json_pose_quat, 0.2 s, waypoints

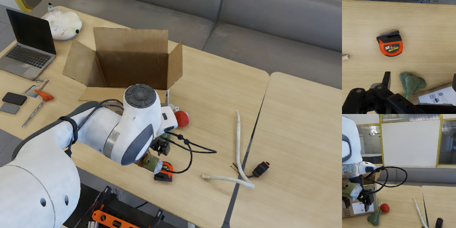R 365 8 276, 6 7 -100, -1 100 7, 84. Camera 85 -210 1043, 48 23 -85, 42 -91 0
{"arm": {"position": [0.365, 0.008, 0.276], "rotation": [0.029, -0.006, 0.999, 0.034], "gripper": 0.084}}

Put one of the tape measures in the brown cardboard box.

{"arm": {"position": [0.379, -0.001, 0.232], "rotation": [0.019, -0.048, 0.999, 0.019]}}
